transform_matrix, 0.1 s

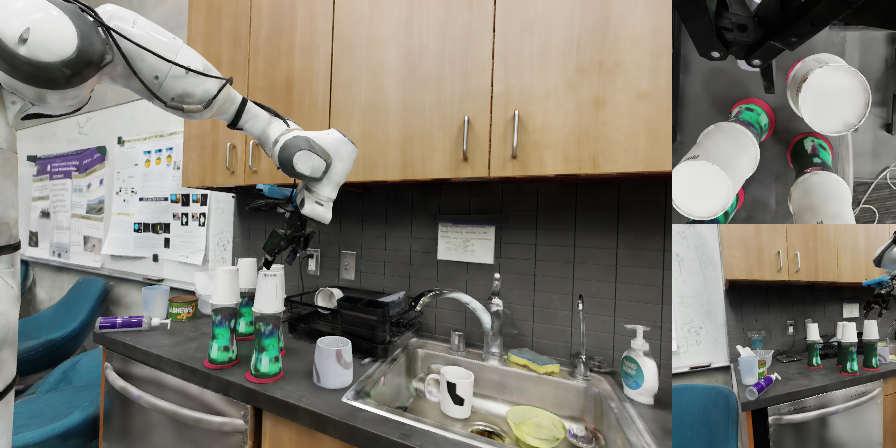R 499 -109 396, 5 52 -86, -100 6 -2, 82. Camera -163 -563 499, 91 41 0, 41 -91 4
matrix: -0.041 -0.998 0.051 0.499 -0.854 0.062 0.516 -0.109 -0.518 -0.022 -0.855 0.396; gripper: 0.082

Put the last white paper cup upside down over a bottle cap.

matrix: -0.048 -0.999 0.022 0.479 -0.856 0.053 0.514 -0.126 -0.515 0.006 -0.857 0.440; gripper: 0.083
